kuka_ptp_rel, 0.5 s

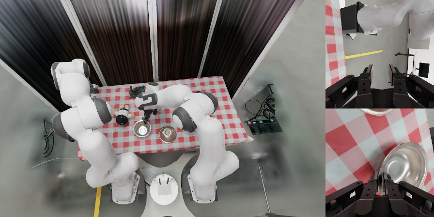R joints 24 31 13 -116 23 132 89, 389 127 43, -41 20 -89, -81 38 45, 8. L joints 22 14 1 -107 15 62 61, 307 455 308, -86 -12 -50, -49 -4 87, 30. Camera -151 5 1264, 47 0 -88, -1 -100 0

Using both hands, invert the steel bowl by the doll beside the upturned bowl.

R: PTP_REL {A1 -2.59, A2 -1.41, A3 -0.08, A4 9.20, A5 0.19, A6 -26.20, A7 5.83}
R: GRIP(0.4)
L: PTP_REL {A1 -4.17, A2 -10.20, A3 -3.17, A4 -6.48, A5 -11.62, A6 1.03, A7 -5.38}
L: GRIP(30.2)
